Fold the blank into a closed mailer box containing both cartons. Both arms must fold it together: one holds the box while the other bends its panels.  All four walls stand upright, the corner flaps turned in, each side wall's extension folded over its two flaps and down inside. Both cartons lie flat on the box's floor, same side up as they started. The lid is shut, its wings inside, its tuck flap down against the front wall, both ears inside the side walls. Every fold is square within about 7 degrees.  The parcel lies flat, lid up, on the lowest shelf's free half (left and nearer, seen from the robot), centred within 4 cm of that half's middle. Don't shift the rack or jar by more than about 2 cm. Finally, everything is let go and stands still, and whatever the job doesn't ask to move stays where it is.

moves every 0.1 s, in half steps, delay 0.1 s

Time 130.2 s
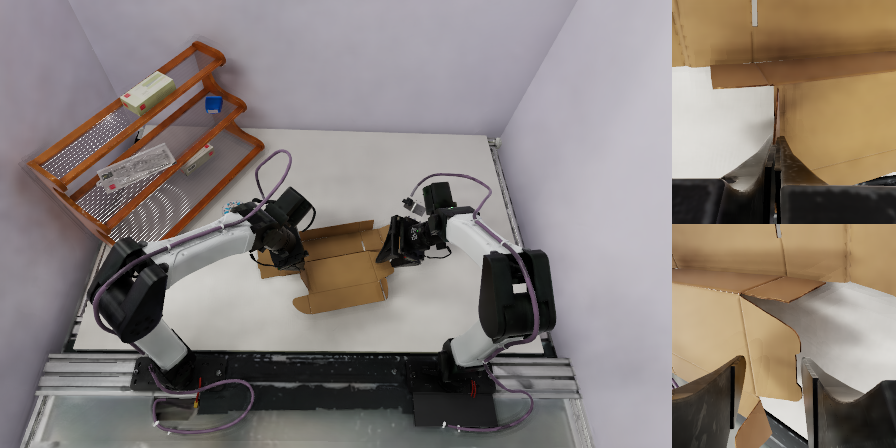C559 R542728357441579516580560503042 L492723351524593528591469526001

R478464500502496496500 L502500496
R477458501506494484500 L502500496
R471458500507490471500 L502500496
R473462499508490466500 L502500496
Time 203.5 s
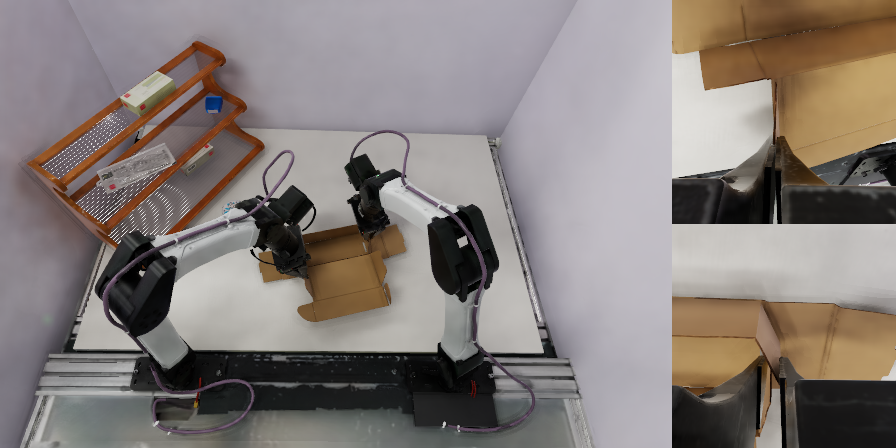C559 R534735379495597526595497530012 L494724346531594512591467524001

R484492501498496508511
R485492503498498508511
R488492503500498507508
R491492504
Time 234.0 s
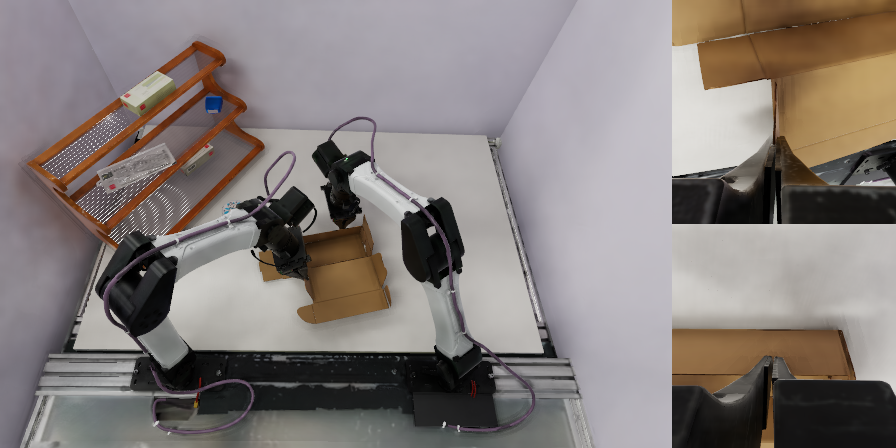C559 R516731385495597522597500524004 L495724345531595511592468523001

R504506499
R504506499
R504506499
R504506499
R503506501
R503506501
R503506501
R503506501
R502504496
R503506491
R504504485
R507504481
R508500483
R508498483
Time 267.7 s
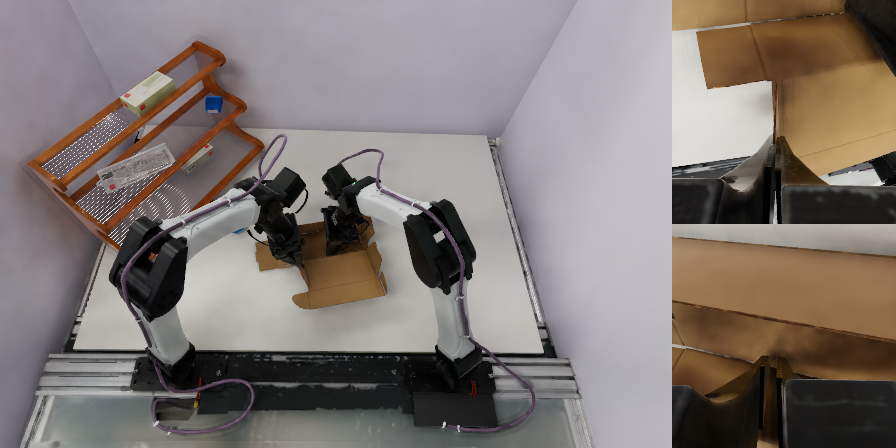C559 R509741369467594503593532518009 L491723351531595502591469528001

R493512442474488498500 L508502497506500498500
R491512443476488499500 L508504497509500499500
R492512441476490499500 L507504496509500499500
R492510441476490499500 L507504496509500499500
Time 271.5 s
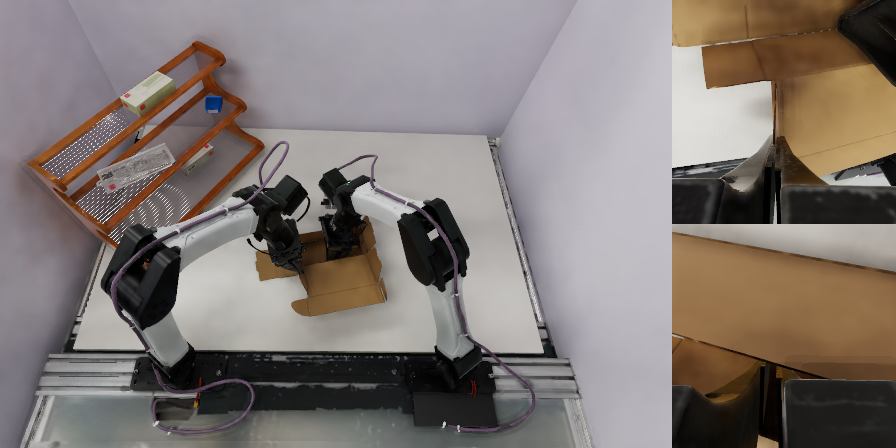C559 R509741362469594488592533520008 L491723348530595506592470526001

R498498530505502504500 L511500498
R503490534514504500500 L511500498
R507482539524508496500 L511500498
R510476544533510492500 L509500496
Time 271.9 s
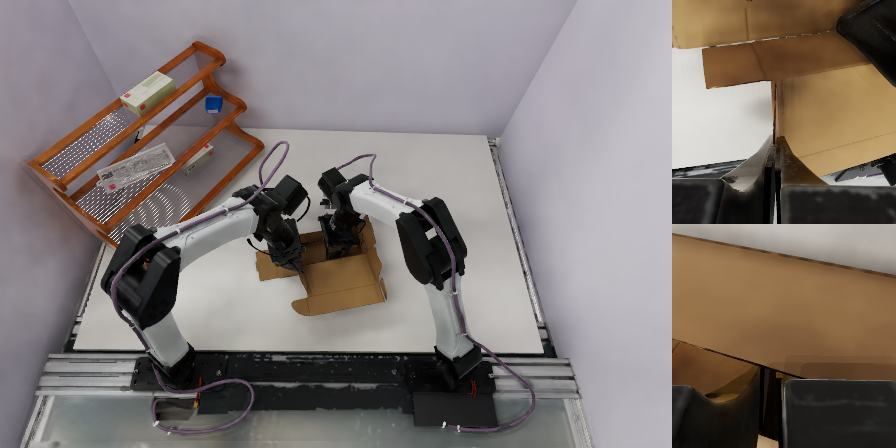C559 R509741362470594486592532520008 L491723348530595506592470526001

R513468549541512490500 L509500496
R519458554545510485500 L503500493
R523450559546510482500 L493500490
R526444562546510482506 L484504487492498506500
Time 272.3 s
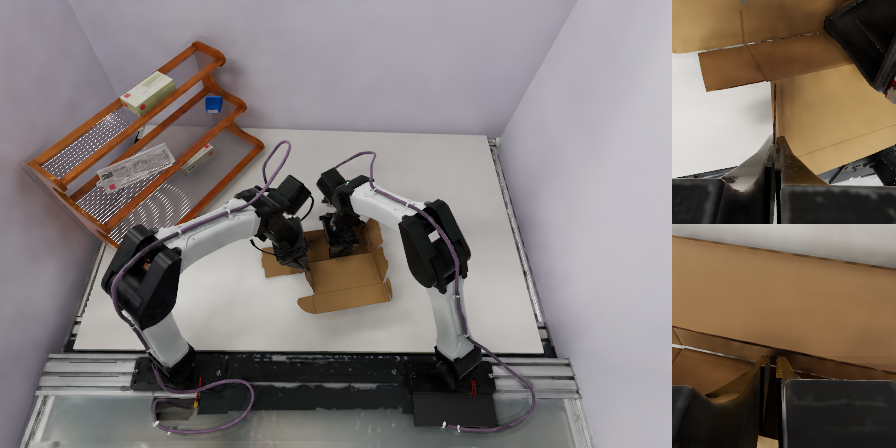C559 R511741363478597495595523523008 L495722350534593510590464524001

R530438559544512483506 L477506484491498508500
R530434559541512485505 L475508481491498511500
R524438554535512491500 L476508478491500511500
R522440551532512493507 L477508477491500511500
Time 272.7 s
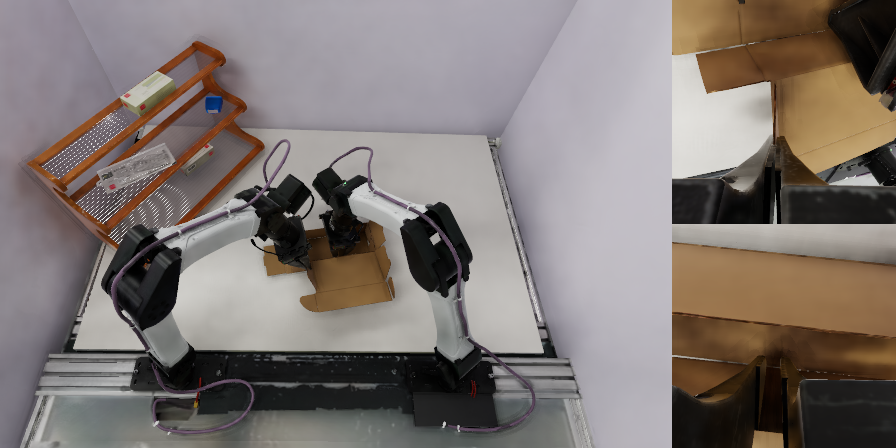C559 R514739366487599505596511526014 L496722350536593510590463524001

R517440551533510495506 L480508480492500510500
R517436551533510495505 L483506485493500507500
R515430552534510497500 L487504492496500505500
R516428554534510497500 L491502494
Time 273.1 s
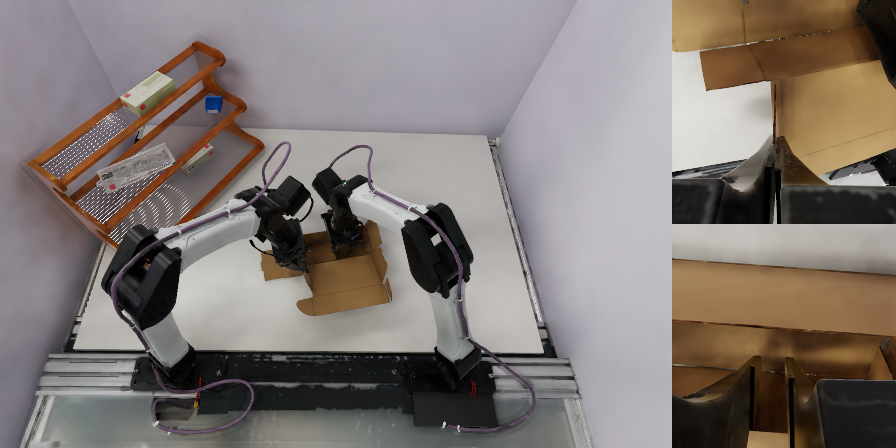C559 R516739367493599509596505526020 L494723348533594507591466525001

R514430553532510498500 L494502499
R508434552532510501500 L496502501
R503438548528508503500 L498502504
R502440547528508506500 L499502503
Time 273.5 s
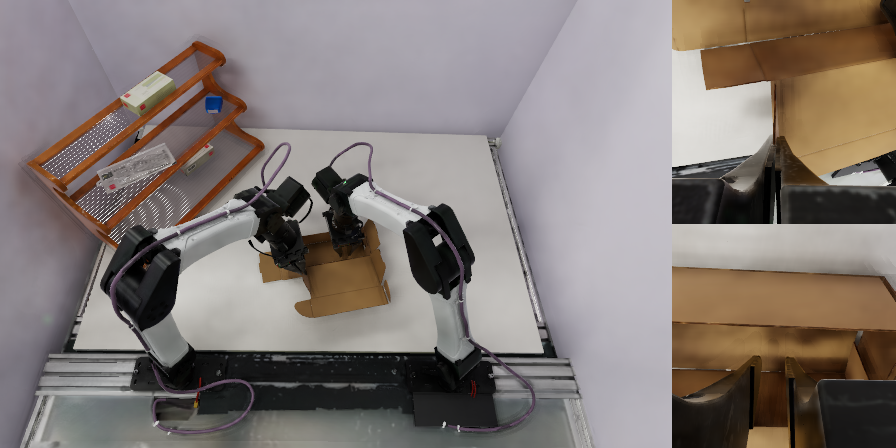C559 R518737368497599512597500526020 L493723347532595506591468526001

R501440545526508507500 L501502504
R501440545526508507500 L501502504
R500444543524508508500 L501500504
R499458534519508507500 L501500504
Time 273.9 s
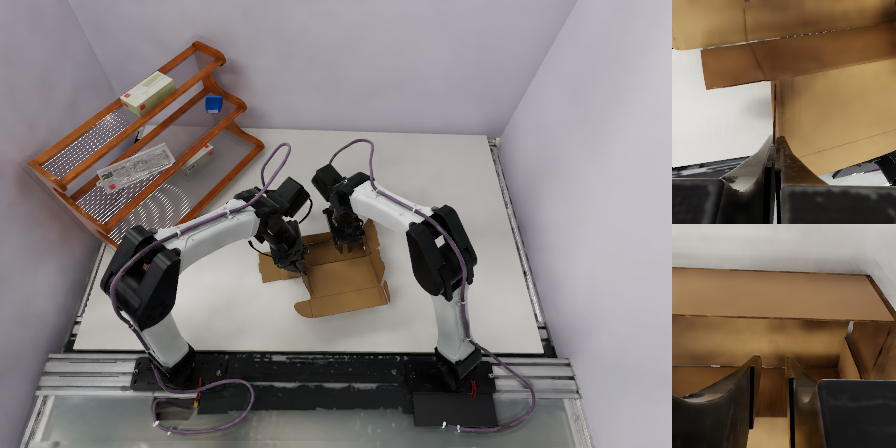C559 R518733370497599517597499526020 L493723347532595506591468526001

R498482523512506504500 L501500504
R501502512503504501500 L502500503
R502512506 L502500503
R502512503 L502500503
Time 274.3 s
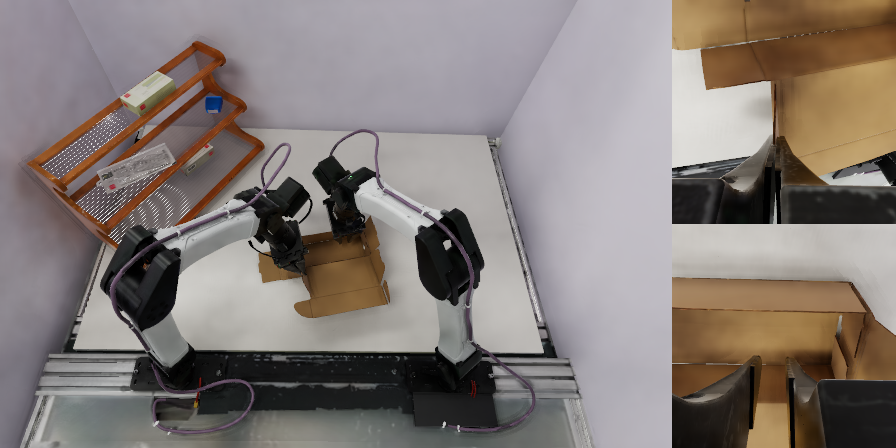C559 R517728373495597524597499524020 L493723347531595506591468526001

R502512503
R501512502
R500512500
R498510497
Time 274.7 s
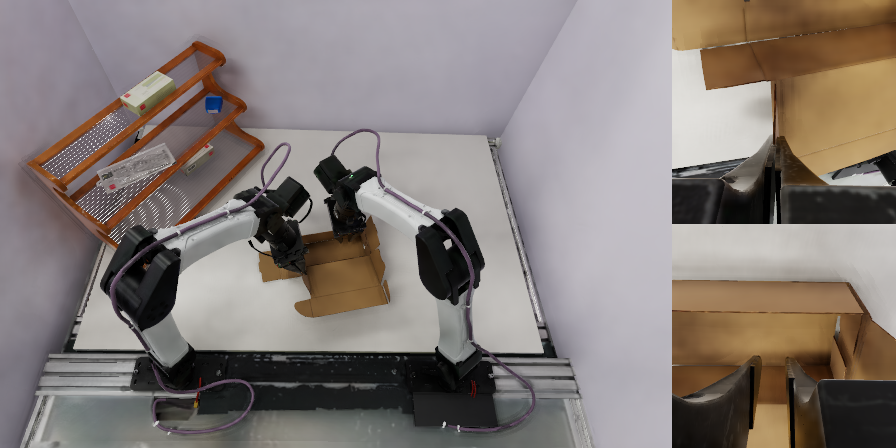C559 R518728373495597524597499523020 L493723347532595506591468526001

R498508497
R498504497
hold
hold
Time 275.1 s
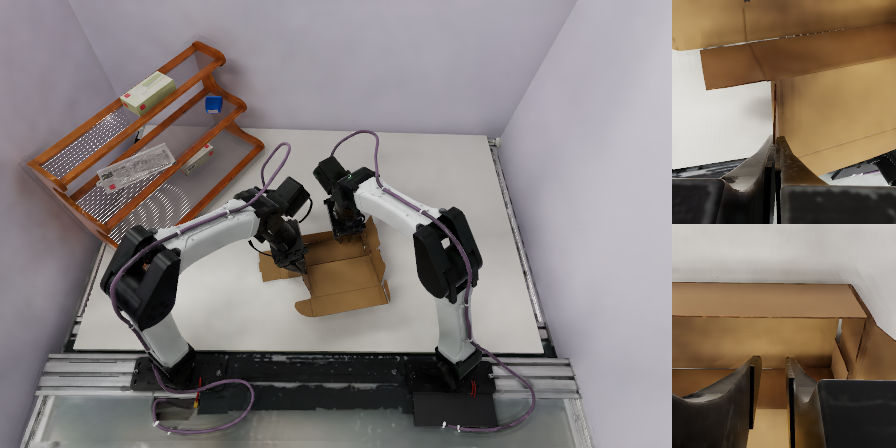C559 R518730373495597524597499523020 L493723348532595507591467526001

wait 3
R501516497501502502500
R503532498504502502500
R505546497506504501500
R508554494504504499500
R506538498507504500500
R502528503507502500500
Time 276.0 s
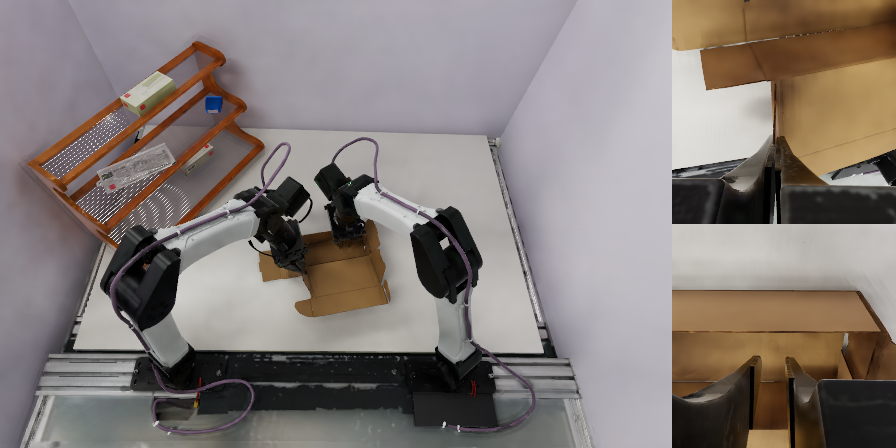C559 R518735373495597524598500522020 L493723348532595507591467526001

R504526502
R507528500
R509532496
R512530492
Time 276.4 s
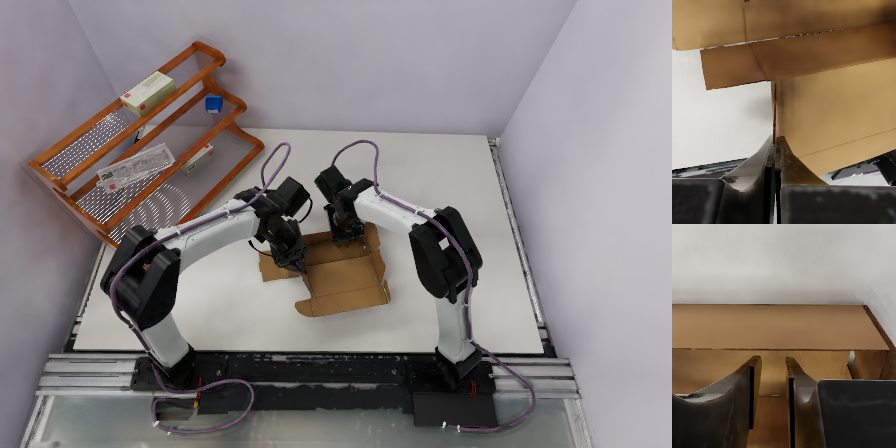C559 R517737374493596527598502522020 L493723348532595507591467526001

R512532492
R512532492
R512532492
R512528492493500493500 L501500497
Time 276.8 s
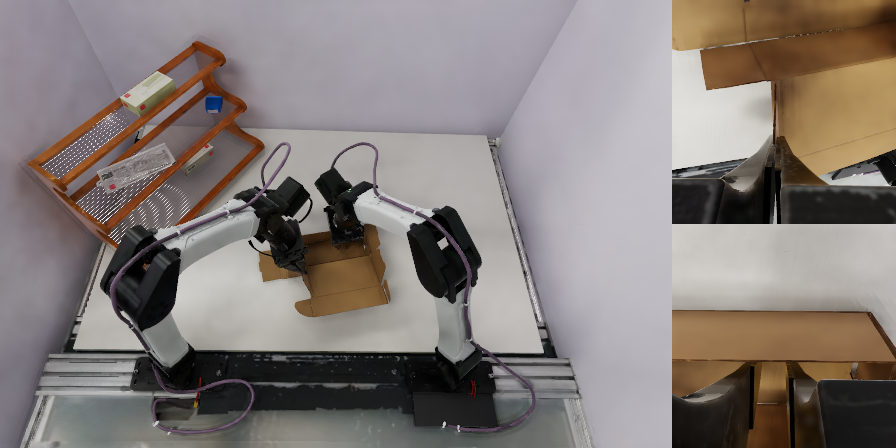C559 R517739374492596527598502522020 L493723348532595507591467526001

R512522492486500493500 L501500494
R513518494479500490500 L500500493
R513514494475500491500 L502498492
R513514491480500492500 L502498492
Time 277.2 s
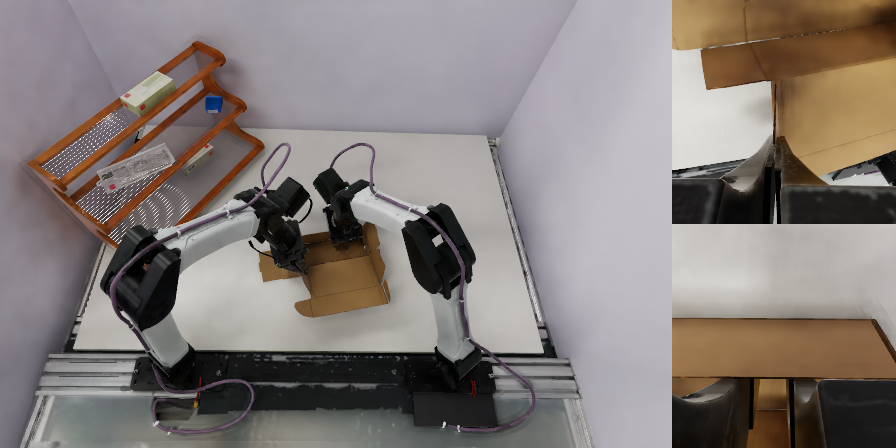C559 R517741375494597523598501521020 L493723348532595507591468526001

R516512485486500493500 L502498492
R516512485491498494500 L502498492
R516512485491498494500 L502498492
R516512485491498494500 L502498492
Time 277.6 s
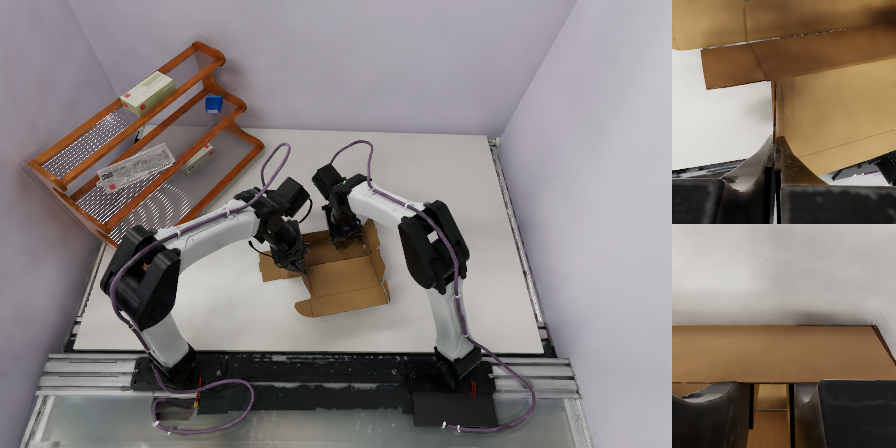C559 R516741375495598519598501521020 L493723348532595507591467526001

R516512485491498494500 L502498492
R516512485491498494500 L500498493
R516512485491498494500 L499498496
R514512486494498494500 L499498496
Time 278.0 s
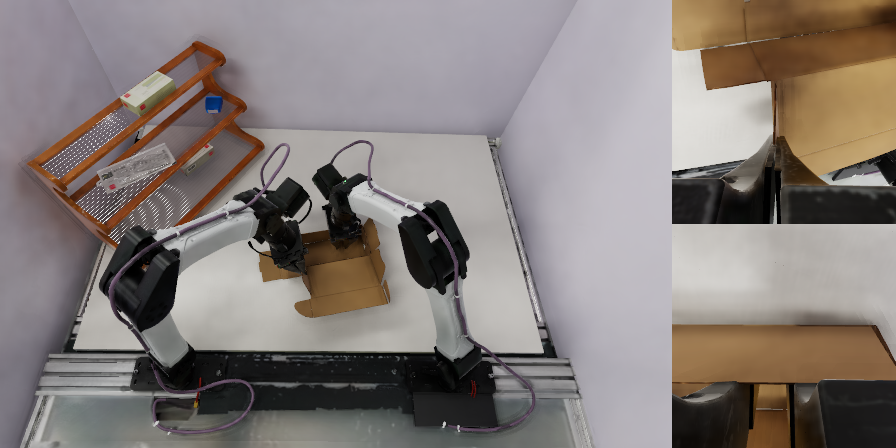C559 R516741375495598519598502520020 L493723347532594507591467525001

R513510487494498494500 L499498496
R513510487494498494500 L499498496
R511510488494500494500 L499498496
R512510489495500496500
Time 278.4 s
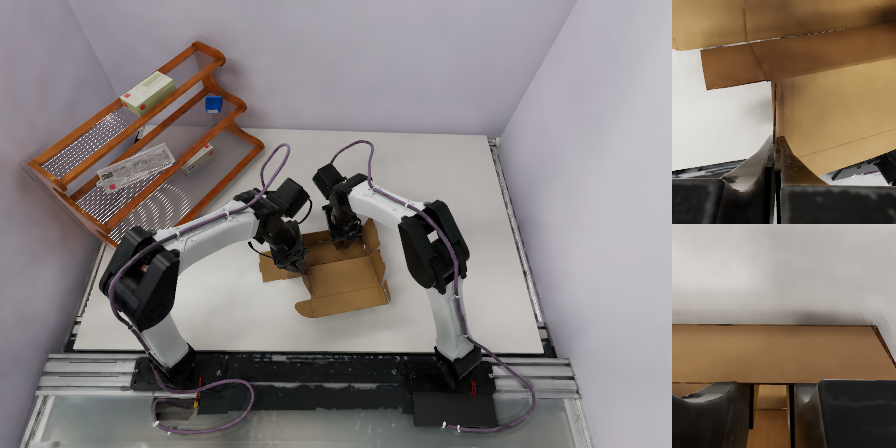C559 R517741375495598518598502521020 L493723347532594507591467526001

R511510491495500496500
R511510491
R511510491
R509510492
R509508492
R509510492
R509510492
R509510492
R509510492
R509510492
R509510492
R509510492503500498500
R511512491509500499500
R511512491514502500500 L499498498
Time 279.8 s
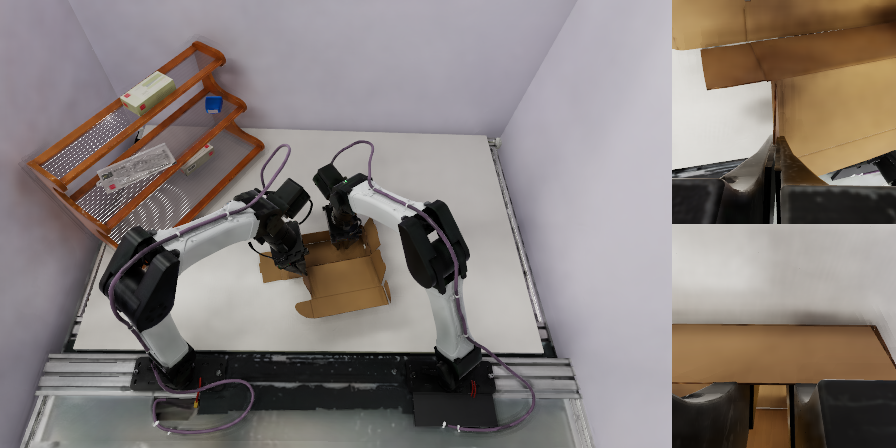C559 R517741375494598518598502521020 L494723347532594507591467526001

R512514492518502498500 L499498496
R512514492514502496500 L501498494
R512516492507502493500 L502498492
R510516493503502491500 L500498493
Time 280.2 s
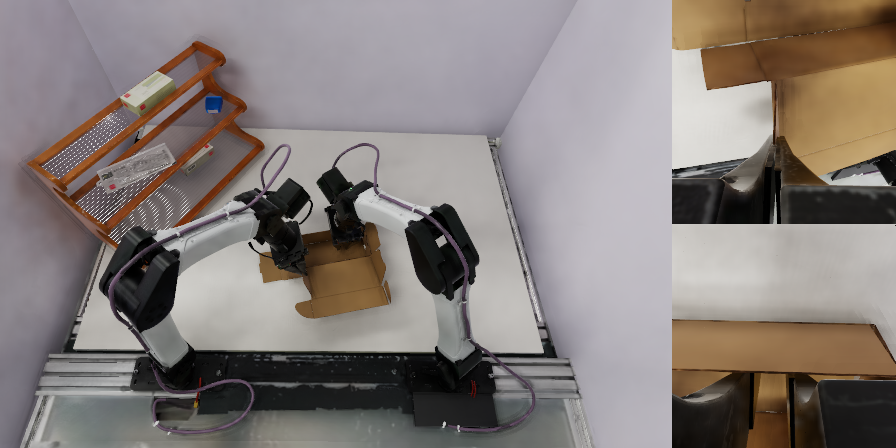C559 R517741375490596525598504522020 L494723347532594507591467526001

R512516492503502491500 L500500493
R512516492503502491500 L499500496
R512516492503502491500
R512516492502502492500
R512516492502502492500
R510516493502502492500
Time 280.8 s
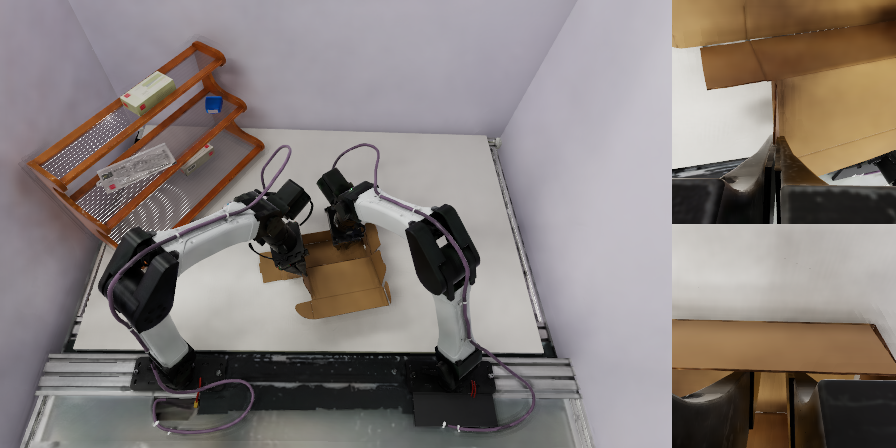C559 R517741375490596525598504522020 L494723346532594507591467526001

R512516492502502492500
R512516492502502492500
R512516492502502492500
R512516492502502492500
R512516492502502492500
R512516492502502492500
R512516492502502492500
R512516492502502492500
R511506491502502492500
R509498489502502492500
R510488486502500492500
R509480484502500492500
R508470483502500492500
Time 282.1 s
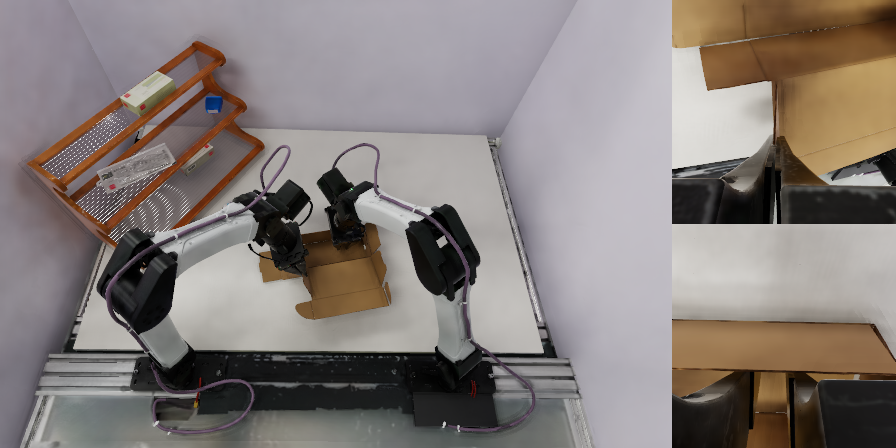C559 R517741375490596525598504522020 L494723346532594508591467526001

R507462481502500492500
R504442488504500495500 L502502503
R494420499510500501500 L507504507
R487400509513500506500 L509504511
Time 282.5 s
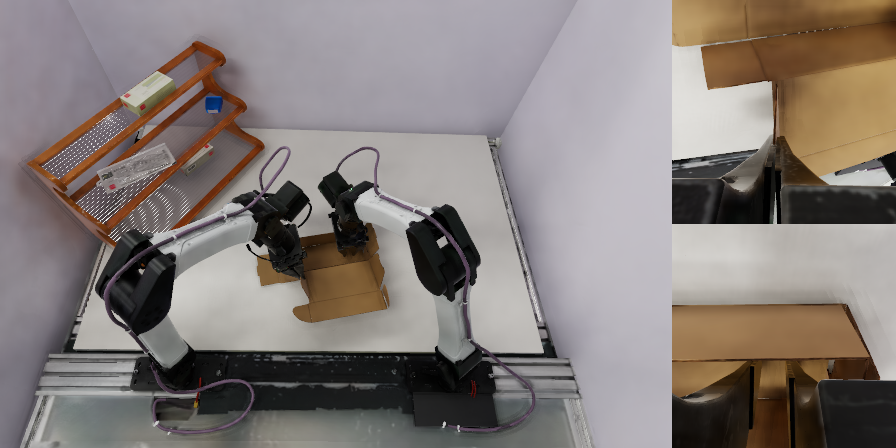C559 R522741369499599517598498521020 L492723344531595505591469526001

R474380522520498513500 L508504512
R467368529525498517500 L508502512
R468364528525498517500 L508504512
R475362531525498517500 L508504509
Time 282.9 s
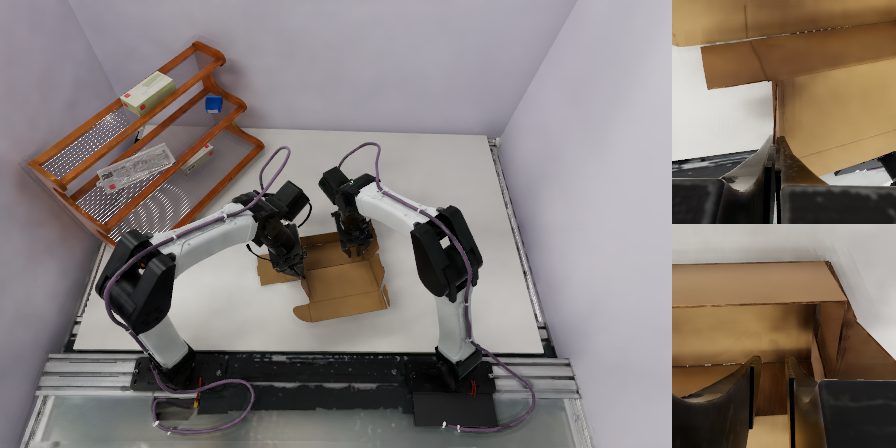C559 R524734366502599513598495521020 L493723345531595506591468526001

R483360533525500517500 L506504508
R496368534524500515500 L503504505
R509372535524498515500 L501504502
R529390541525500517500 L500506500
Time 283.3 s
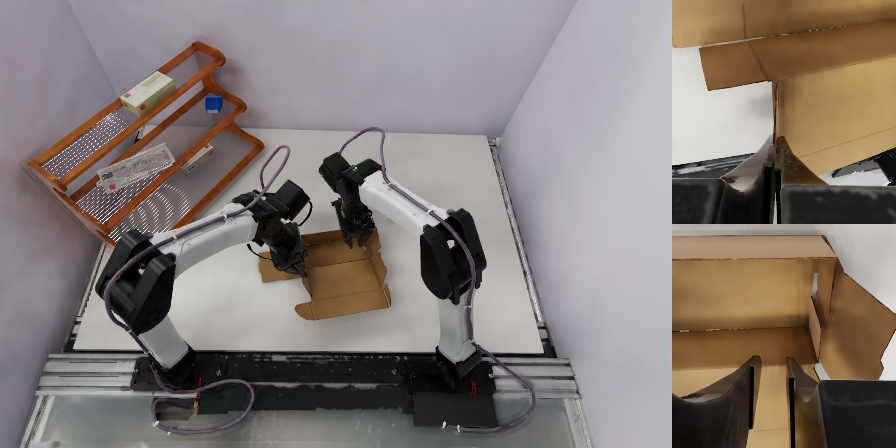C559 R525723367502599513597495522020 L494722346533594507591467526001

R540406543525500517500 L500504500
R546424544525498517500
R539436541524496518500
R520448534523494516500
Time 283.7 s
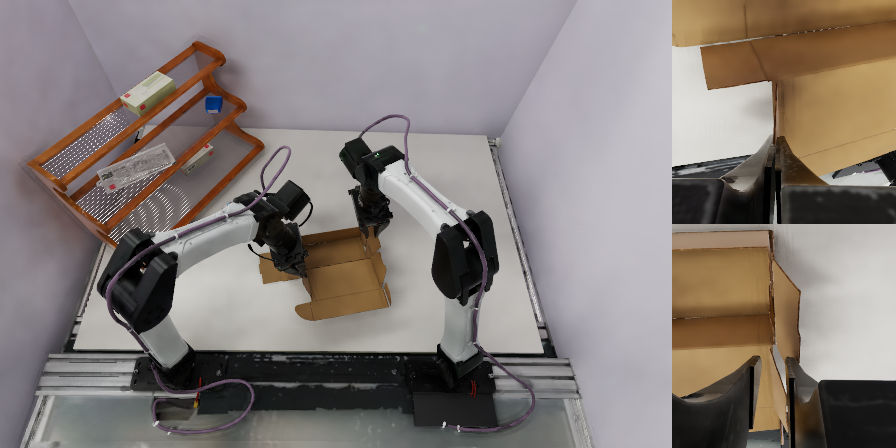C559 R535716371502599514598495520020 L494723346532594507591467526001

R511456531523494516500
R504458531525494517500
R505458533525496517500
R497454538528496517500
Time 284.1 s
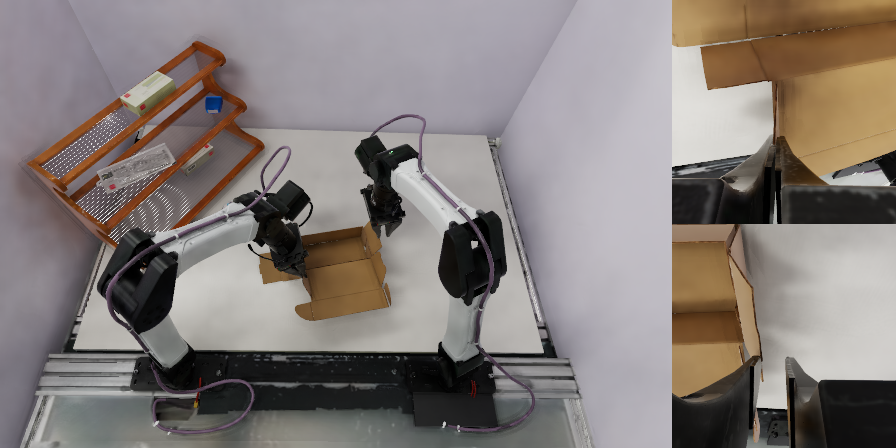C559 R541717371503599511598495521020 L494723346532594507591467526001

R490452543531496518507
R485454543531496518507
R487456542531498518505
R489456545533498517500
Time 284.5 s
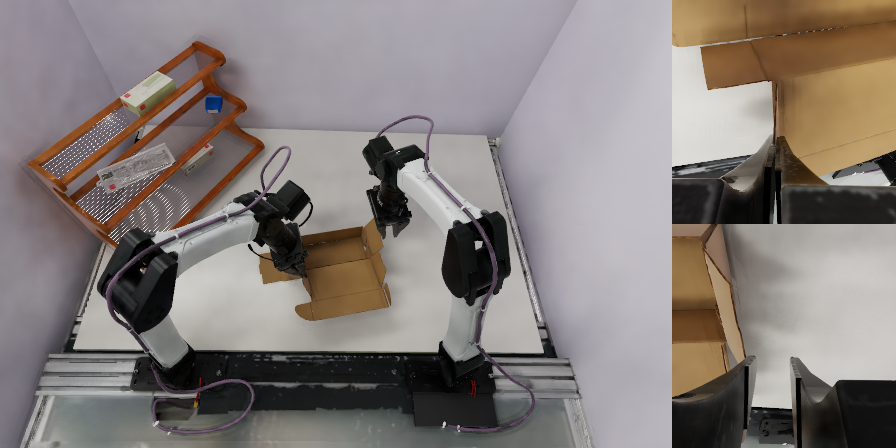C559 R545718371503599510597495522027 L494723346532594507591467526001

R491456544533500517500
R487454545533498517500
R482452545533498517500
R477450544533498517500
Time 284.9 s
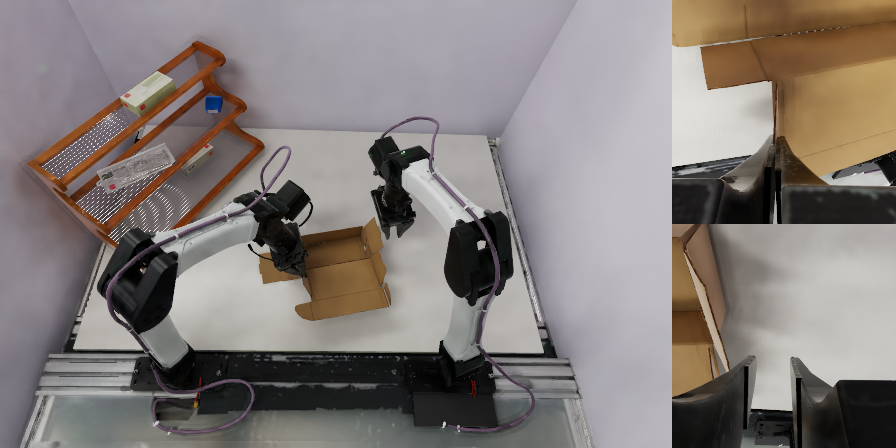C559 R547719371503599510597495522027 L494723346532595507591467526001

R474450541533498517500
R474450541533500517500
R474450541533500517500
R476452540530500516500
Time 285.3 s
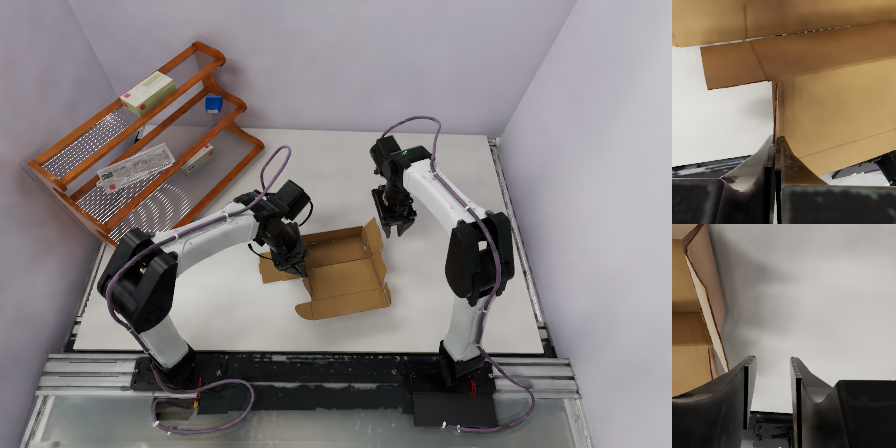C559 R547718372501599512597496522027 L494723346532595507591467526001

R479464533522500512500
R485482524514500507500
R489494519508500504500
R492498513
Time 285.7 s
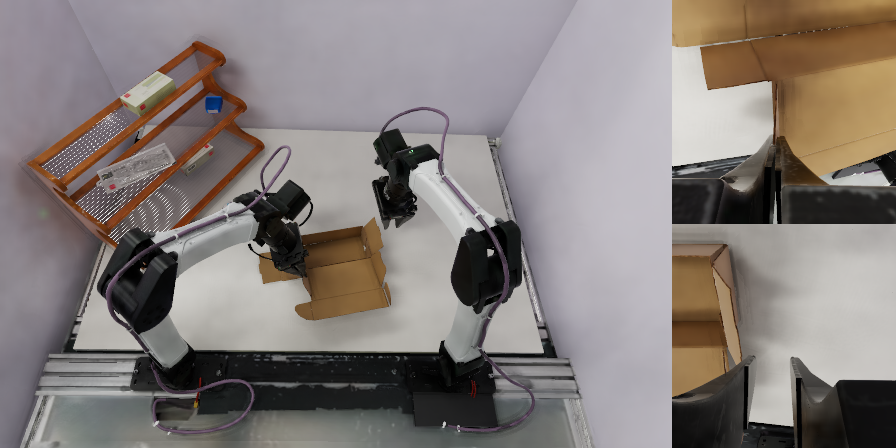C559 R545713376496597522598499522027 L493723346532595507591468526001

R493498507
R498498504
hold
hold
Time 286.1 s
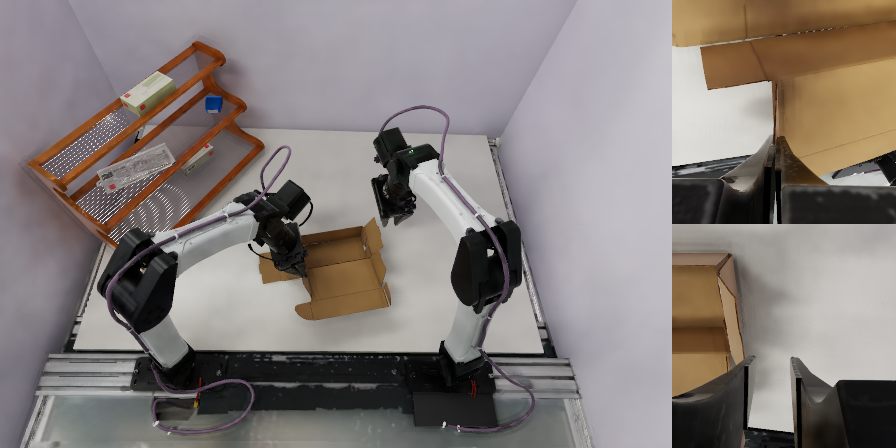C559 R545713377495597524598500522027 L493723346532595507591468526001

hold
R501504497
R501504497
R501504497
R501504497
R501504497
R501504497
R501518494 L500502500
R504534492
R505548489 L500504500
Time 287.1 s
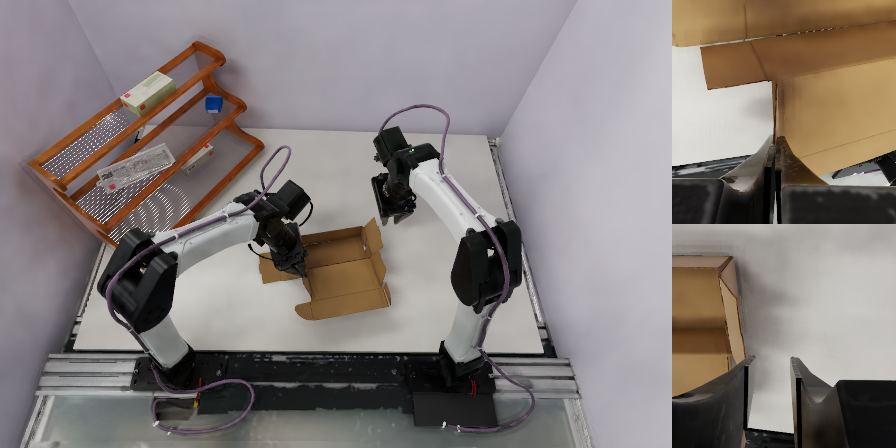C559 R544712377494597524598500522027 L493723346532595507591468526001

R507560486499502498500 L500506500
R503542491 L500506500
R500522500 L500506500
R489508502502502518500 L500506500
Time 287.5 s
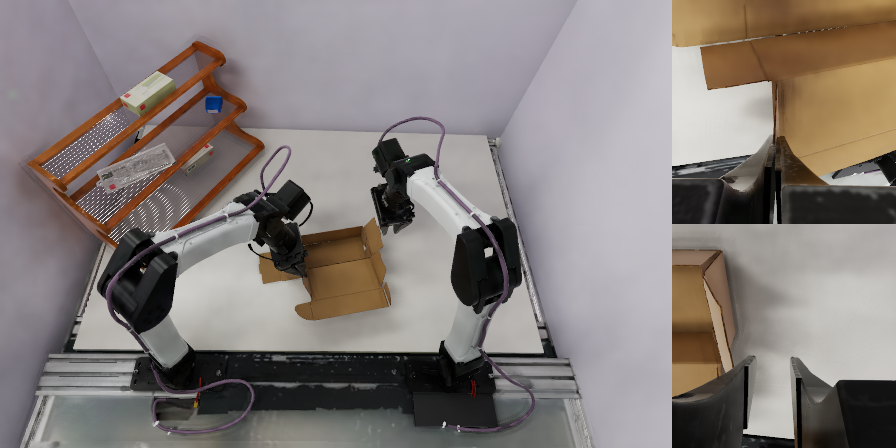C559 R545720375496598521598499522027 L493723346532595507591468526001

R483508499498502533500 L500506500
R476510492492502546506 L500506500
R476508489492502553507 L500506500
R470504491493502558508 L500506500
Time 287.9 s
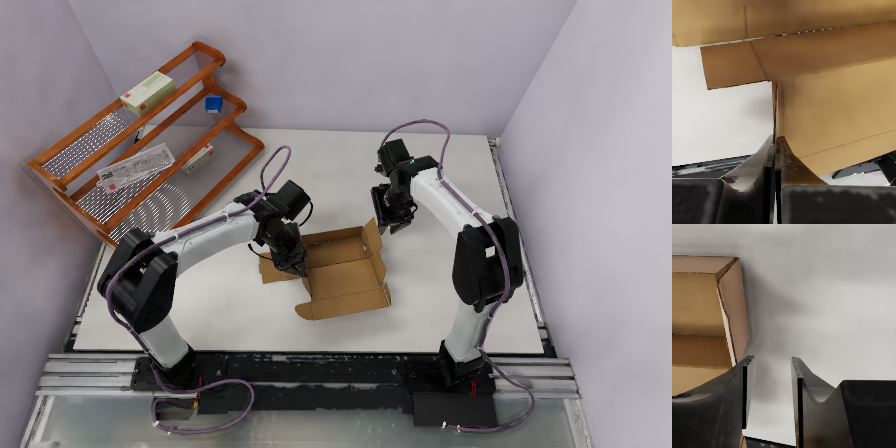C559 R543722375484597519597512520030 L493723346532595507591468526001

R462500489494500559500 L499506498
R458500492498498547500 L499506498
R458504492501498531500 L498504497
R460510490503498519500 L498502497
